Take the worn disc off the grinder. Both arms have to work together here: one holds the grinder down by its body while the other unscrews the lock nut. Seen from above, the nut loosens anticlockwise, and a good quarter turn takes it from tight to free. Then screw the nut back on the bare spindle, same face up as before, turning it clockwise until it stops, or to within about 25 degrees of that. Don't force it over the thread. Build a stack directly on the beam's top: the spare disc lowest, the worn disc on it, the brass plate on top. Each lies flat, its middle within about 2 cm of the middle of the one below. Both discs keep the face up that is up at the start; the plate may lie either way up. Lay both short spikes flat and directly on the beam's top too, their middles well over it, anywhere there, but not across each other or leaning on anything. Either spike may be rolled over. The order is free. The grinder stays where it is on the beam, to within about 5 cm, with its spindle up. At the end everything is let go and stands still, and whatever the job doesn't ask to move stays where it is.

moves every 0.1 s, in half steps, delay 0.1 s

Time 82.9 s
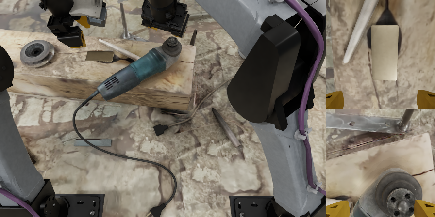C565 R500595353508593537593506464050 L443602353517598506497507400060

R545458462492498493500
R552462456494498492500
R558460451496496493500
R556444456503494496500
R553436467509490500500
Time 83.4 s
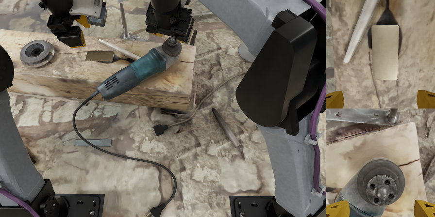C565 R504597347512594531593499464050 L443602353517598506497507400060

R551440473510488502500
R553456472509486500500
R553464472508484498500
R555470471510484497500
R556470472511482499500
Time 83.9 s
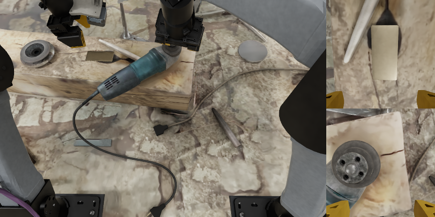C565 R509598340511594533596499471050 L443602353517598506497507400060

R558470473512482498500
R557470476513480500500
R556472477516478500500
R556476477516476500500
R554480478516476500500 L500506500
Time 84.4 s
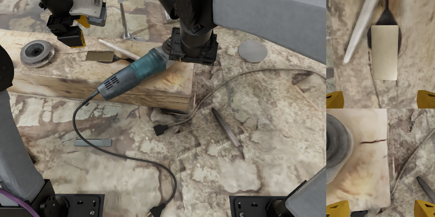C565 R517602332508593537598498482050 L443602353517598506497507400060

R549480478519474501500 L500510500
R549484478519472501500 L498530501
R549484476519472501500 L497548499496500500500
R548486479520470503500 L496570502493500499500
R546488480522470502500 L498578508496502500500
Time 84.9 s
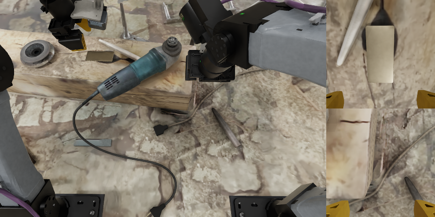C565 R526607324503590543600499496050 L443604351517598504497504400060

R547494477522468502500 L498586510496502500500
R545496478522466502500 L498586510496502500500
R544498476522466504500 L498570513
R544500476522464504500 L498558513500502500500
R543504475523462506500 L498548510
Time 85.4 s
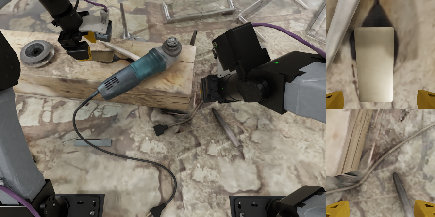C565 R535615316494588548599500513050 L443615351517599499496500400060

R542508473525462505500 L498544508
R542510473525462505500 L498542505
R536510474523462506500 L497542504
R522494490521470505500 L497538504
R515492494520472503500 L499536503
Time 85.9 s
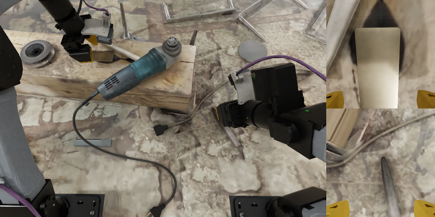C565 R546624306484584552596501528050 L443618352517599499496500400060

R513490495520474503500 L497532504
R519496490517478502500 L498532501
R517494493514482501500 L498532501
R512490498514484501500 L497530499
R509486500514486501500 L498528501
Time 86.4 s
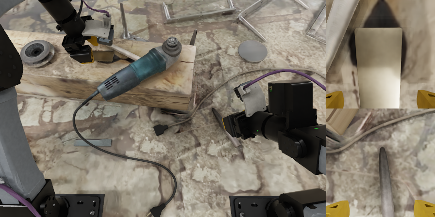C565 R549628302477582553593501538050 L443619352517599500496500400060

R511486499513488502500 L498528501
R509486500513490502500 L498524501
R512488501511490503500 L498516501
R507486501510492502500 L499504503
R506484503510492502500 L499504503
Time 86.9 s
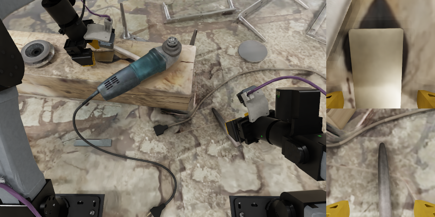C565 R552630300475580554591502541050 L443622352517599499496499400060

R505486502510492502500 L499504503
R506484503510494502500 L499504503
R505484504509494500500 L499504503
R502480508509494500500 L499504503
R502478508509496500500 L499504503
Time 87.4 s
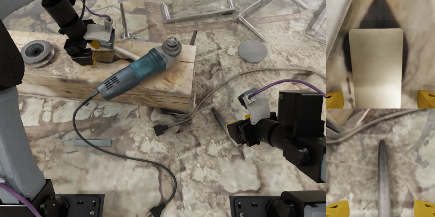C565 R552631300473580554591502542050 L443622352517599499496499400060

R502480508507496501500 L499504503
R504480507507496501500 L499504503
R503484505505496502500 L499504503
R501490502 L499504503
R499496498 L499504503
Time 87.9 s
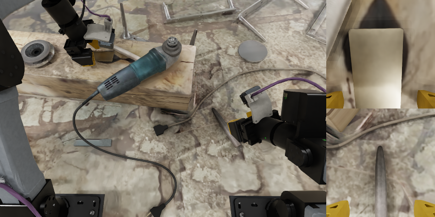C565 R552629301472578557590500544050 L443622352517599499496499400060

L499504503
L498504501
L498504501
R500496504 L499504498
R501494506 L499504498
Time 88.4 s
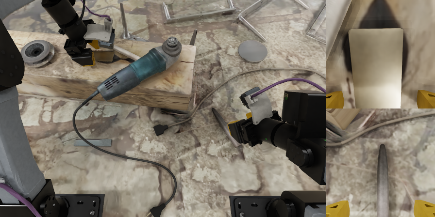C565 R552629300471578555589501545050 L443622352517599499496499400060

R501494506 L499504498
R501494506 L499504498
R501494506 L499504498
R500496504 L499504498
L499504498
L499504498
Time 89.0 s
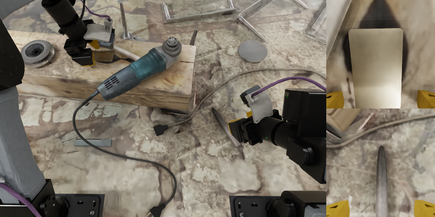C565 R552628301471578556589501545050 L443622352517599499495499400060

L499504498
R500504500 L497504499500500500460
R499508503 L496504500500500500460
R497518504 L494504501500500500460
R497528506 L493504499498500501462
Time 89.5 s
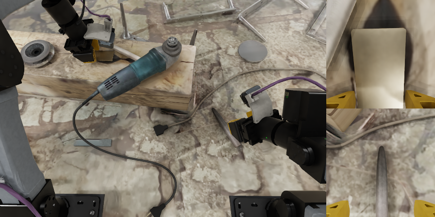C565 R552628301471578556589501545050 L443622353517598500495501400039

R495538507 L493504499498500501462
R495542507 L493504499498500501462
R495544503 L493500499
R495546498 L493498499
R496544497 L493490499
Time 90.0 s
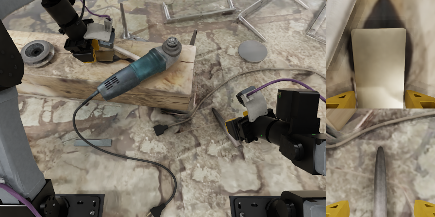C565 R552634303471578555589501545050 L443622353518598500495501400039

R496542497 L493482499
R496540497 L495466498
R498540496 L495448498
R500538496 L495432498
R499538494 L494420492
